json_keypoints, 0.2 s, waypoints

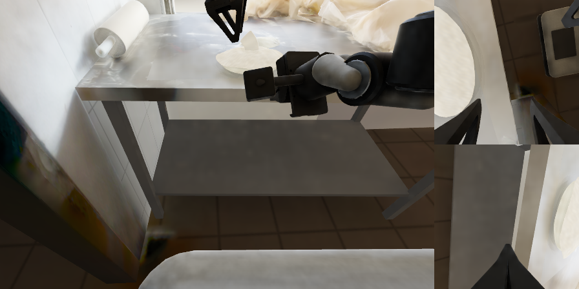R 426 -60 47, 62 30 -73, 73 13 67, 0. L 539 17 133, -6 -30 -95, -98 21 0, 47. Base. Camera 64 58 289, 70 0 -72, -1 -100 0
{"right": {"points": [351.4, -95.7, 134.4, 418.6, -61.2, 40.7, 433.1, -58.6, 54.1]}, "left": {"points": [546.3, 53.0, 247.4, 505.7, 24.2, 133.1, 571.4, 9.9, 133.2]}, "base": [0.0, 0.0, 0.000]}

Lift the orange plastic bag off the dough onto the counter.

{"right": {"points": [351.4, -95.6, 134.5, 418.5, -61.2, 40.6, 433.1, -58.6, 54.1]}, "left": {"points": [546.3, 53.1, 247.3, 505.9, 24.3, 133.1, 571.3, 10.0, 133.1]}, "base": [9.3, -1.8, 0.000]}
